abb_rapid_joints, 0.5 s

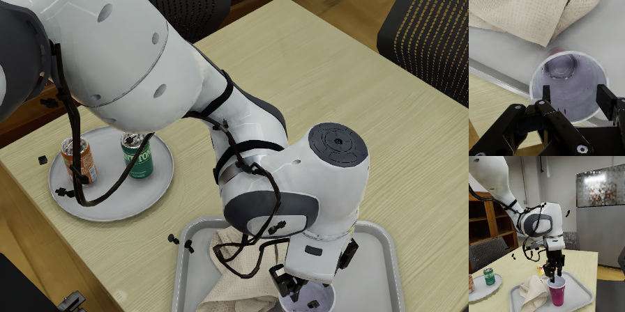R joints 17 20 -40 -135 25 148 68, 462 -215 144, 0 0 -100, 93 -38 0, 52. Camera 53 -414 977, 49 42 -76, 65 -76 0
MoveAbsJ [17.1,20.3,-40.0,-134.8,24.6,148.4,68.1], vmax, fine, tool0;
g_MoveTo 52.2;

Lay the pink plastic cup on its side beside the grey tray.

MoveAbsJ [13.7,24.1,-36.2,-133.9,28.7,150.6,64.9], vmax, fine, tool0;
